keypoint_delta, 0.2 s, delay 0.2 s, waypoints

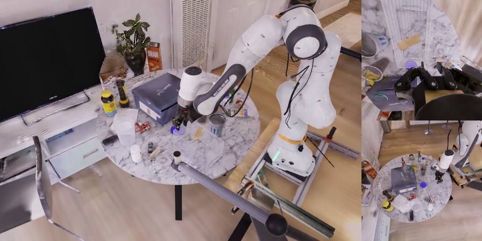R 1 878 847, -14 99 4, -73 -7 -68, 47. Camera 1074, 0 70 71, 100 0 0

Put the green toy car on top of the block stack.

R421516506535500490507506513
